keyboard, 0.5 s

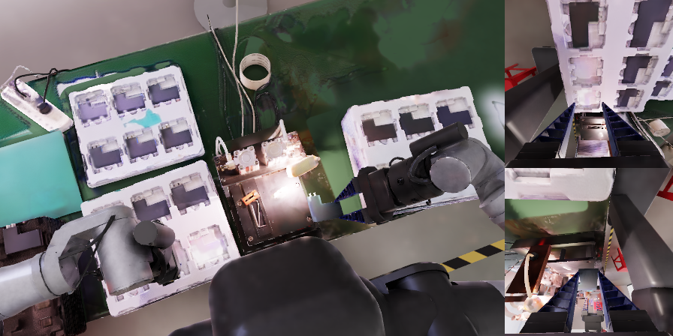R 204 928 150, -54 83 -13, 24 0 -97, 38. L -169 898 49, 5 100 2, -36 0 93, 53. Camera 1085, 0 97 26, 100 0 0

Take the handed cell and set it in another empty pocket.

R> a70 f1 s23 x15 L> d10 r2 w4 k1 j2
